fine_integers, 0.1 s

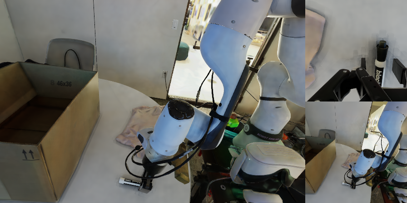R 453 233 21, 16 1 -99, 1 100 1, 46. Camera 458 538 551, 3 -85 -52, -98 -12 14
45276,23313,2148,146,29768,165,4554

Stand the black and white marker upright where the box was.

46063,23490,1219,105,29688,30,3338
